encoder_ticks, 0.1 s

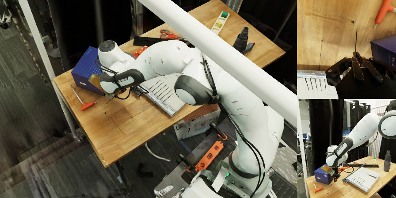R joints 20 37 -7 -100 4 136 93, 651 149 64, 0 0 -100, 99 13 0, 2. Camera -41 552 1234, 40 -36 -84, -67 -74 -1
2274,2465,1963,913,2099,3596,3103,2

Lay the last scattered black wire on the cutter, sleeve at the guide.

2211,2372,2014,806,2053,3620,2788,0
